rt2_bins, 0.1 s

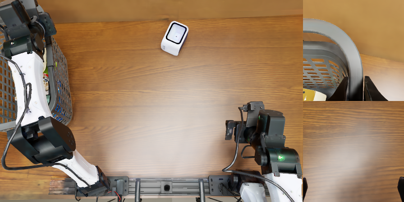R 206 -259 143, 56 1 -83, 1 -100 0, 99. L 540 419 307, 83 19 -52, 23 -97 1, 16. Camera 33 34 904, 33 3 -95, -1 -100 -3

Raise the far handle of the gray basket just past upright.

0 128 128 128 128 128 128 8 128 127 128 128 128 128 223
